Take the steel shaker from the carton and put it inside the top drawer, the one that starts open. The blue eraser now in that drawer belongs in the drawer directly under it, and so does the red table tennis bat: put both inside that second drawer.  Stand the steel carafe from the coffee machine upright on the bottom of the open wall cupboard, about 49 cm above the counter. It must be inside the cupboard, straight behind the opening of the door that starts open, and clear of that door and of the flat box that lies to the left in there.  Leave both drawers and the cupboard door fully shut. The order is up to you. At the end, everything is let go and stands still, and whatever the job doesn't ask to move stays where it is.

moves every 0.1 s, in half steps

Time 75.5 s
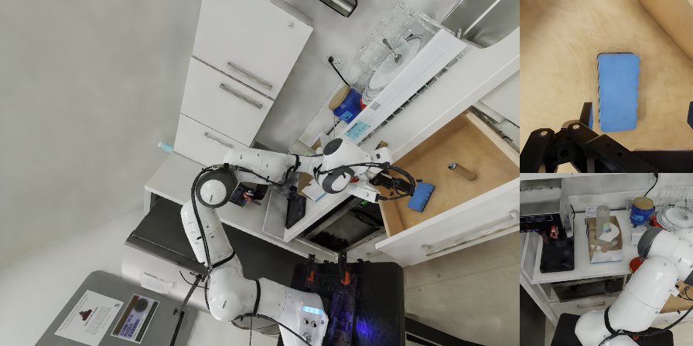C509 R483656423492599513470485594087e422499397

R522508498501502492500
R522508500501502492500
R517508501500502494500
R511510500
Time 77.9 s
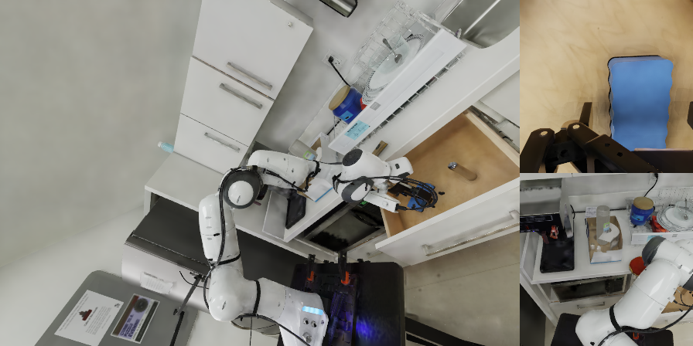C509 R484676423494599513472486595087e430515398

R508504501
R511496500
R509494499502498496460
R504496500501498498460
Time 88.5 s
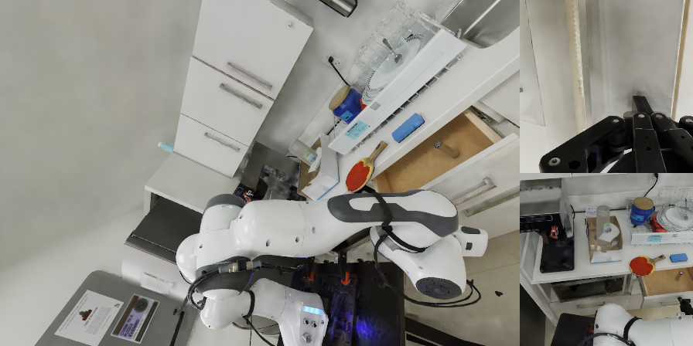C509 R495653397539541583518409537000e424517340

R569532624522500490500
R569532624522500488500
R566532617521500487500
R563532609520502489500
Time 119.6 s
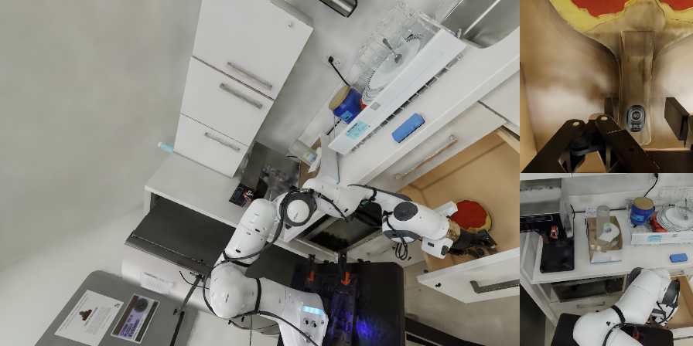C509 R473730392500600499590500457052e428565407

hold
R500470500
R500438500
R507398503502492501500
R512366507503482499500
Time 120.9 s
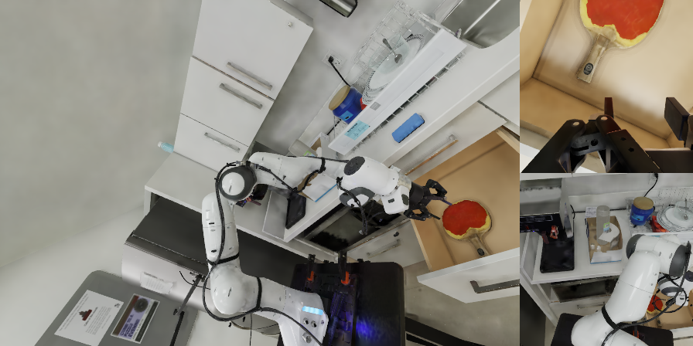C509 R488671398501600499599499511052e423513412

R536314534503424503535
R545314538503422503535
R563320552501420503533
R578324563502420501523
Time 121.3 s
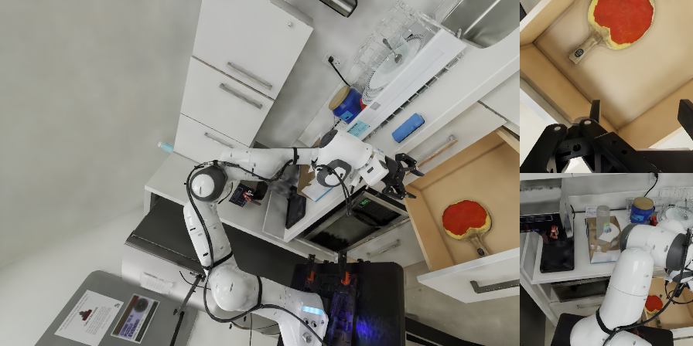C509 R495644404500600499588500547078e414496411

R592348571502426501513
R603370575502432501500
R625386591500442500500
R645394604498448499500
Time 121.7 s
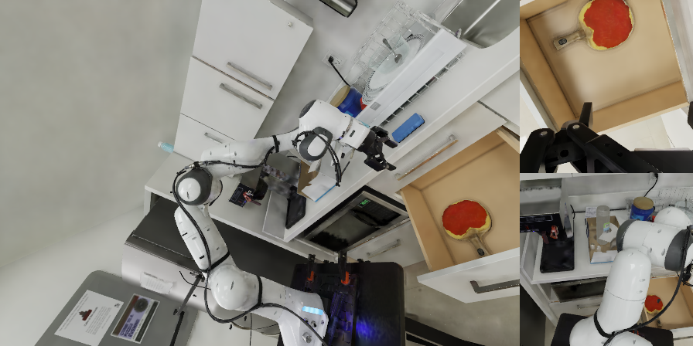C509 R507622416499600501570500571087e410490409

R659412623499452497500
R668434637497454497500
R650482628496456498500
R631522611496458498500
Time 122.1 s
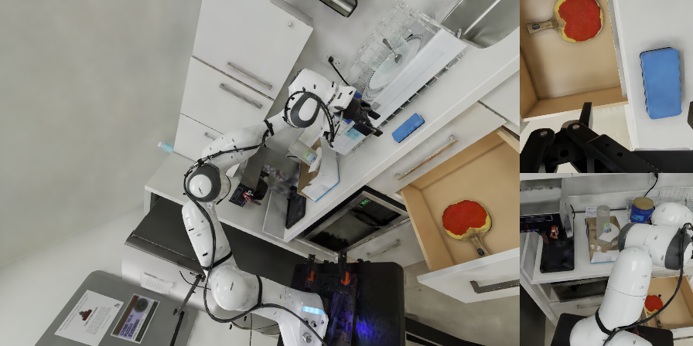C509 R524608436499600501555499583087e415497412

R594564570496464498500
R564586538496470498500
R544570514498478499500
R534542506501484498500
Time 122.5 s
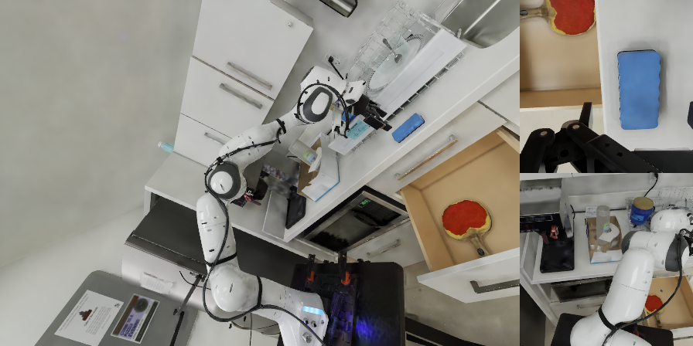C509 R530617442498600499546502589087e421509415

R534514506502488496500
R534500508503490497500
R531498509503490497500
R525504508503490497500
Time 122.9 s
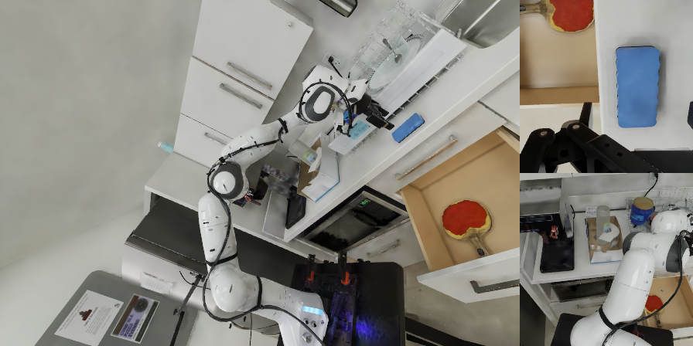C509 R531618442499600500545501589087e422511414

R521506507501492498500
R517504505
R512500507
R508496508
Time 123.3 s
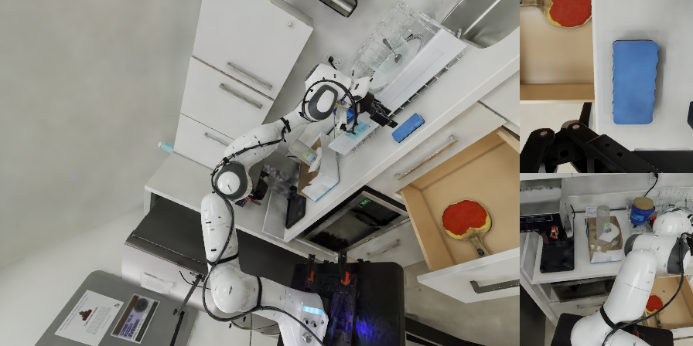C509 R534619443500600500542500591087e423514414

R502494505
R499494502
R496496498
R497500497
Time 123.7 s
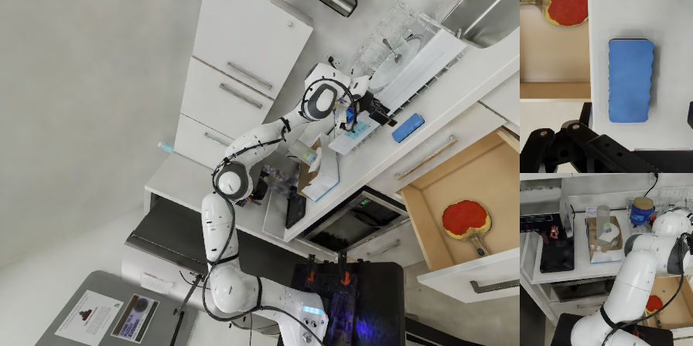C509 R534618443500600500542500591087e424515414

R497500497
R497500497
R497500497
R496500498
R496500498
R496500498
R496500498
R497530503
R497560507
R498586510
R504604512
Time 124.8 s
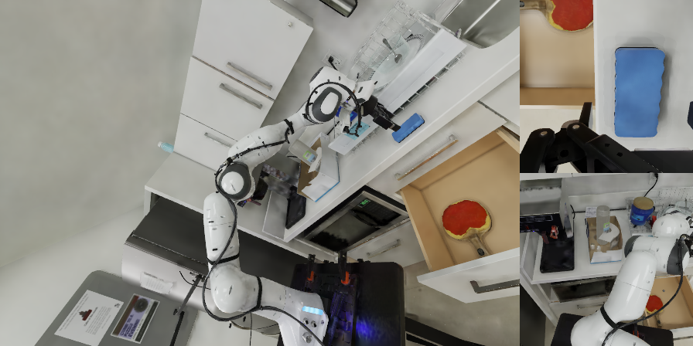C509 R532626443497600498541503591087e424517414

R511594509502502494500
R516578509505504493500
R520546510505504493500
R522520514508504492500
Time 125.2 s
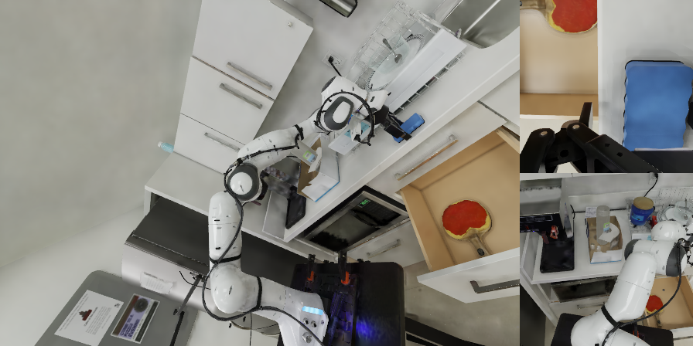C509 R530637442497600497541504591087e426523415

R524504516508504492500
R523500518508504492500
R521500517507504494460
R519502517507504494460
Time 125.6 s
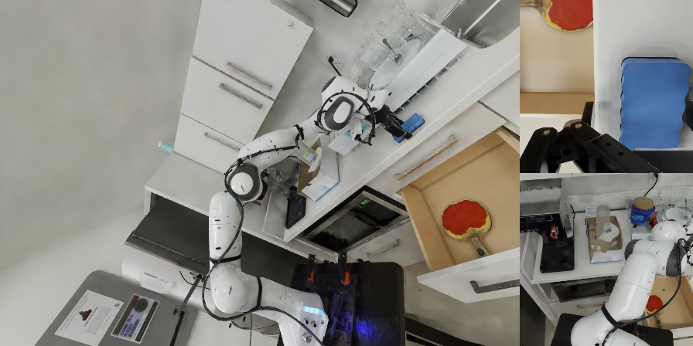C509 R531637442498600498541503591079e426523415

R516504513506504496460
R512506507503502497460
R507506503501502498460
R504504502501500498460
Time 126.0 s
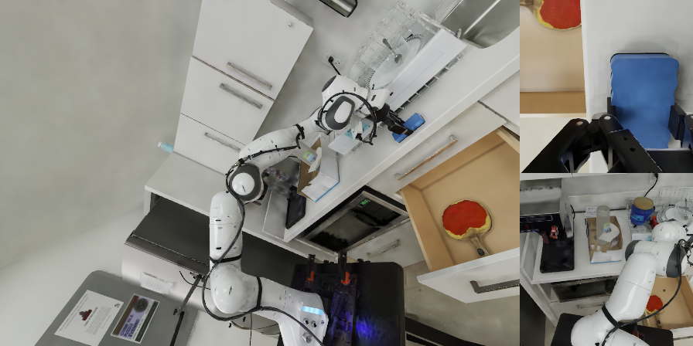C509 R533637444500600500542500591047e426524415

R502504501500500500460
R500504500500500500460
R500504500500500500460
hold
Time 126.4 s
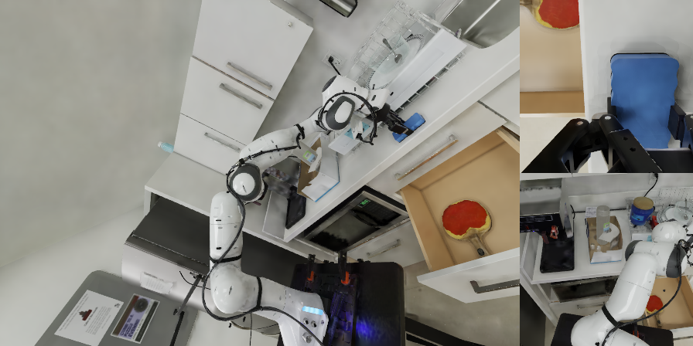C509 R533637444500600500543500590047e426524415

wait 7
R495472496
R492442492
R467430454
R440422416
R404430371
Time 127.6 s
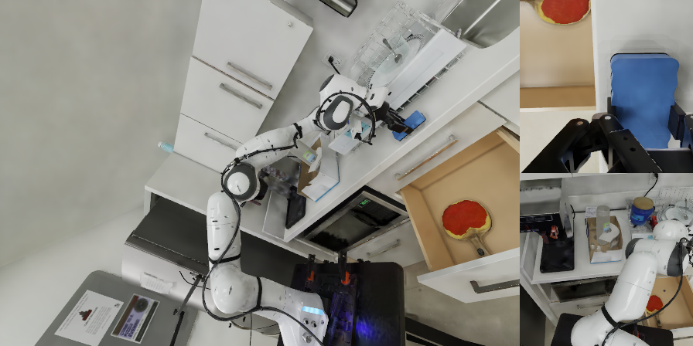C509 R533633438502600500544499590047e425518413

R371440346
R349466337500496506490
R338486339502496505490
R341528356504494506490
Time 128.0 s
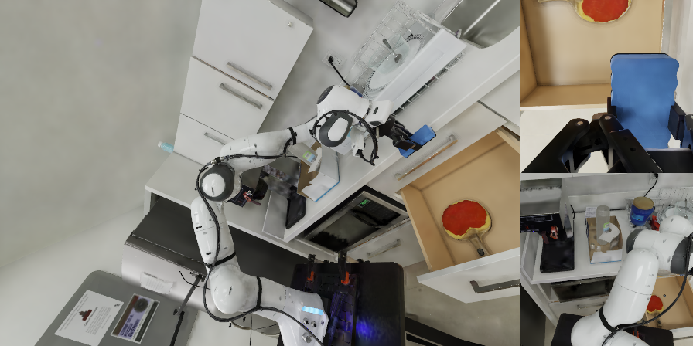C509 R521633414502600498545501589047e421504409

R351560368505494504490
R381596400503494503490
R408620429503494503490
R439634453504492502490
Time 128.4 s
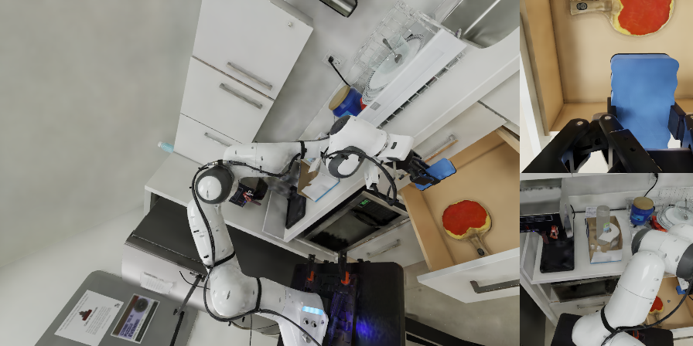C509 R505650398500600499546501589047e423503404

R465648464502492501490
R485656468502492501490
R501662472501494498490
R512668477501494498490
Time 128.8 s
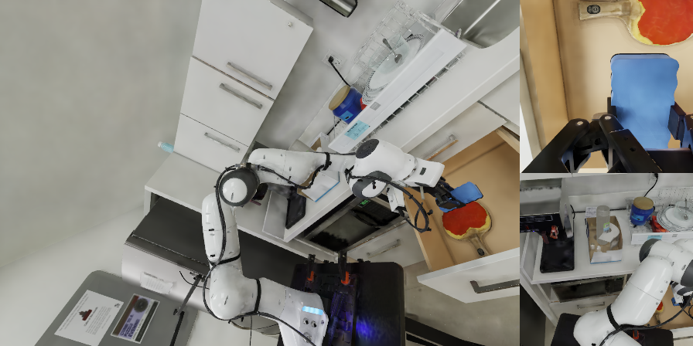C509 R500675392499600499546501589047e430519400

R517674479503494499490
R519668486503492497490e529660467
R522660490503492497490
R520642493502492496490
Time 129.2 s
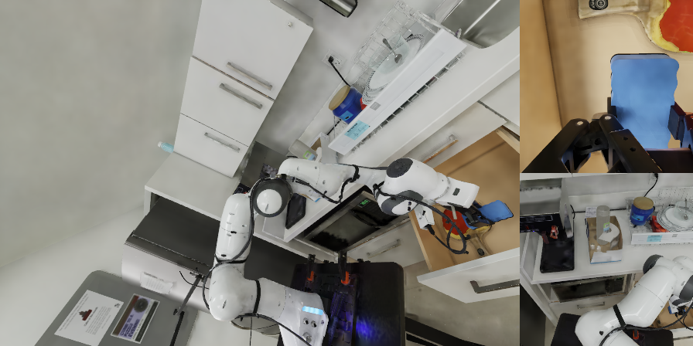C509 R498701388498600500546501589047e435542397

R520628498502492496490
R516608502500490496490
R514594504500492496490
R510576502500492496490
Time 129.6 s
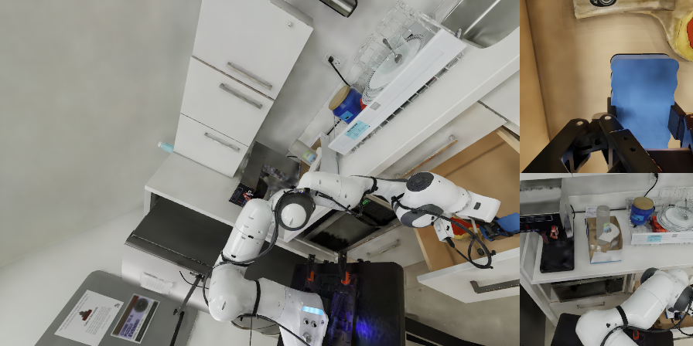C509 R496719388498600500545501589047e433560395

R506562500502494496490
R509544499502494496490
R510532498
R507524499499494497490
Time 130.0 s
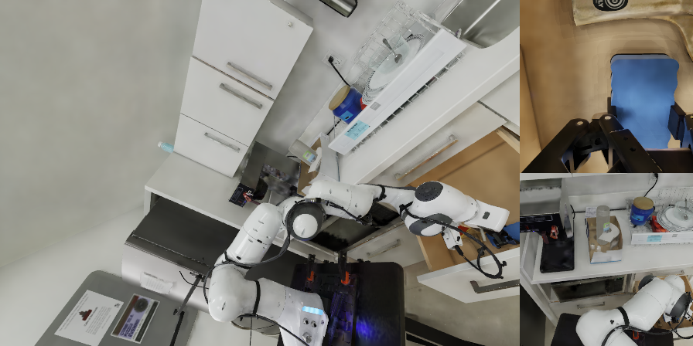C509 R494728387499600501545500589047e431569393

R503520497499494497490
R504510500499494497490e500510485
R508500501498494499490e502502486
R513492501
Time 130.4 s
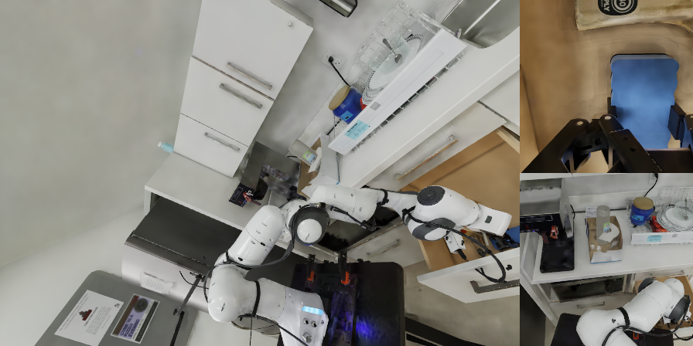C509 R493731387500600500545500589047e430572392

R513490501
R513490501
R510490502
R508490501500496500516
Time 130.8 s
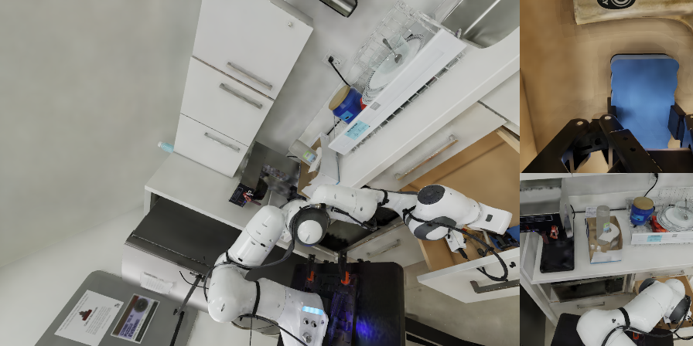C509 R495731387500600500544500590047e430572391

R504492502500498500516
R502494501502498501516
R499494502500500500510
R499494502
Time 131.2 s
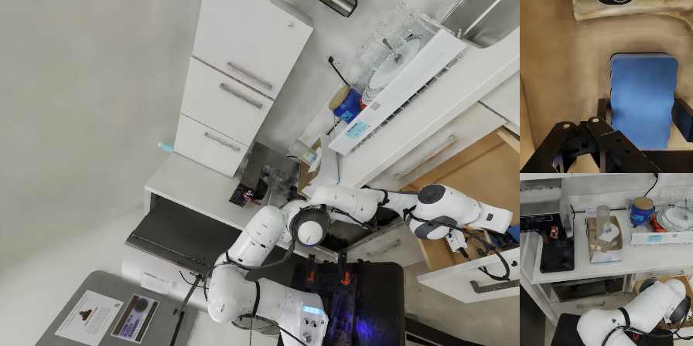C509 R495731387500600500543500590063e430572390

R497494501
R497494501
R498494499
R496496498
R496496498
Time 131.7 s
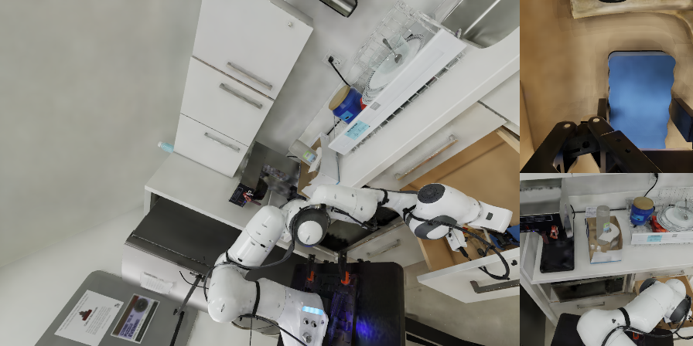C509 R496730387501600500543500590063e430572390

R494498500
R496498500
hold
hold
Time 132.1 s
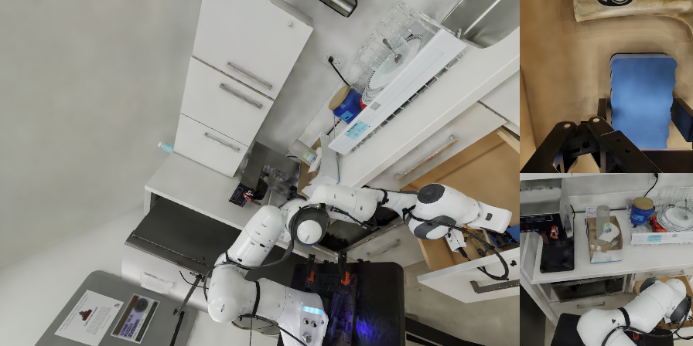C509 R495730387500600500543500590063e431571390

hold
hold
hold
R500468500
R500434500
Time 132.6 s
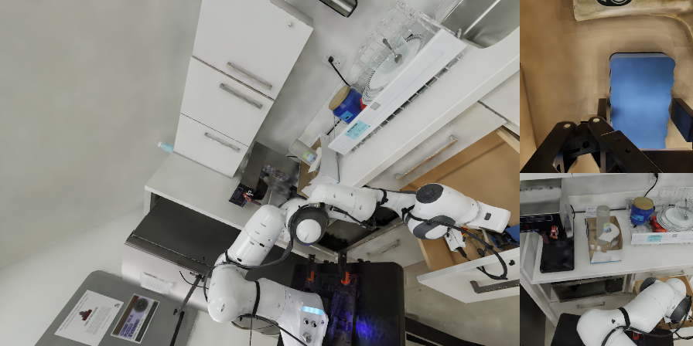C509 R495729387501600500543500590063e431569390

R494394500510502508500
R486364498522502516500
R474334496540504528500
R458314491557506539500
